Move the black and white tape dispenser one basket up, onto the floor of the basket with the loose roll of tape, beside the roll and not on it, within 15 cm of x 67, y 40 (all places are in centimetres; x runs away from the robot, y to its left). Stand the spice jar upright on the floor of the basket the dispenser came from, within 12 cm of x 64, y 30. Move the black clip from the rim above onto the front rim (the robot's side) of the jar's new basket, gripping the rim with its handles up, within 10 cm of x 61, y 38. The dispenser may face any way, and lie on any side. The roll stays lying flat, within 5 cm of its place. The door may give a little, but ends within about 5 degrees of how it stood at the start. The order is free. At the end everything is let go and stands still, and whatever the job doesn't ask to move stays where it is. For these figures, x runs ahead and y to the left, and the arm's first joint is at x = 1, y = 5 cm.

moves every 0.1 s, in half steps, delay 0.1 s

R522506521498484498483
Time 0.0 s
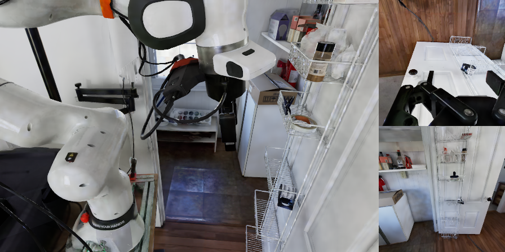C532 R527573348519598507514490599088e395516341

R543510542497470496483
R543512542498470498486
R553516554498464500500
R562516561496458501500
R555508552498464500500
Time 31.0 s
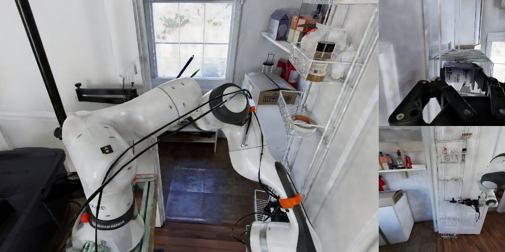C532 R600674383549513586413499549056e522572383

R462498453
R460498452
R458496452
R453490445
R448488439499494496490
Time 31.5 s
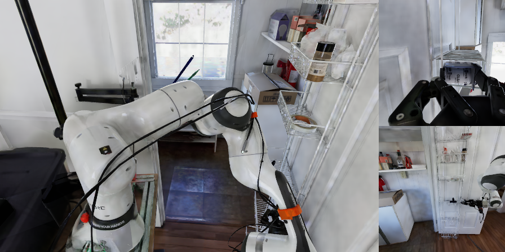C532 R595675373550513586414498551056e524574380

R433474448494494501490
R418462456486496504490
R430460477486496504490e478474542
R413436503475496510490e445438590
R395416529466498515490
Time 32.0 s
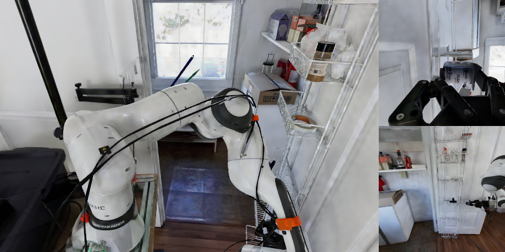C532 R586673362549520585414499550056e520572384

R385400554459502525490
R386390571458510529490
R412412560471512523490
R426424568479516522490
R440438568483522521490
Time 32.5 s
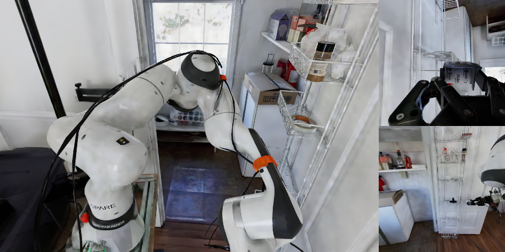C532 R572660372545547576414501551056e499557405

R452444566485524523490
R460442581485526523490
R462442591487526522490
R464446595487526522490
R466460566492520515490
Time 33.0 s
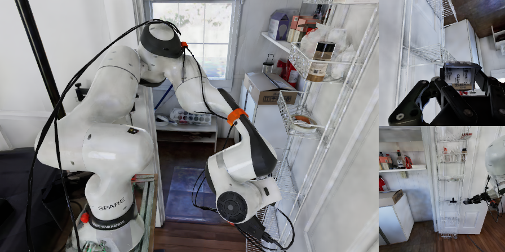C532 R569651386548562562422498563056e472541414

R467464562492520515490e390416469
R472466555491524518490e403422461
R476462565489526520490
R476468556493518517490
R476468565491518520490
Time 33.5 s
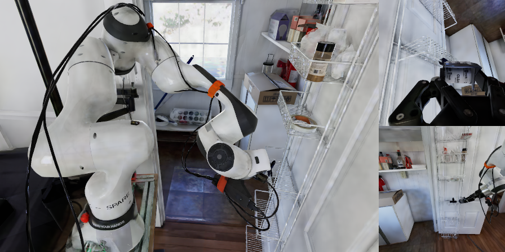C532 R567645399550570551432496573056e450532412

R477470562487520520490
R483464570483522523490
R485470557489516518490
R485464561488516516490
R487462557488520516490
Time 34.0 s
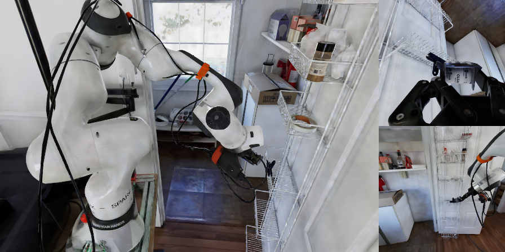C532 R566639412548578539441496581056e439527408

R486456565487524518490
R487462557490518514490e505442453
R488448569492522511490e504440449
R489460548495518509490
R491448556493522507490
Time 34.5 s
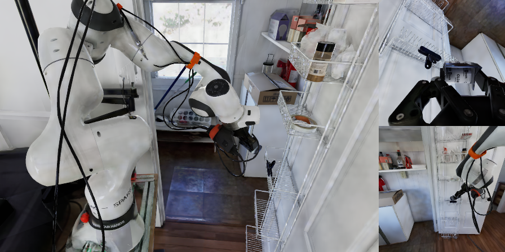C532 R566631423547584526454499589056e435523404

R489456548495518505490
R495430556496526499490
R500402563497532492490
R509376557499538480490
R514362548499540470490
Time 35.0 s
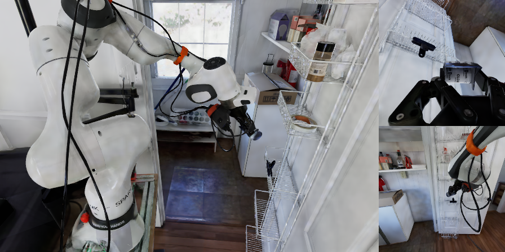C532 R567616435552584517470499595056e429523402

R517366532498540464490e400588524
R521370517498540462490e410604530
R526372508498540460490
R529372504500540460490
R546380499497540458490
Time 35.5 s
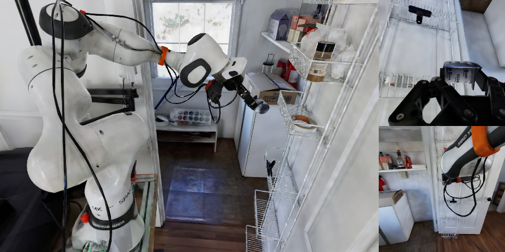C532 R571591443573568506493499600056e416537405

R564388494495540458490
R571420487493536467490
R574450480490530475490
R567472477491524483490
R557480479492518489490e545536531
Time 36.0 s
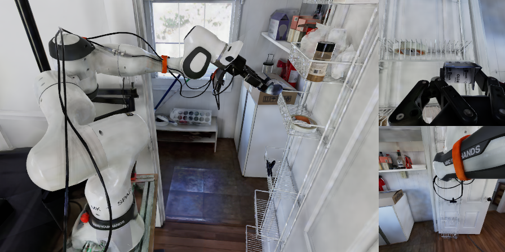C532 R581576444585551491512498599056e415554413

R544486483493514493490e538518520
R533490489495510497490
R525494492496508499490
R523496492496508499490
R523496490496508499490
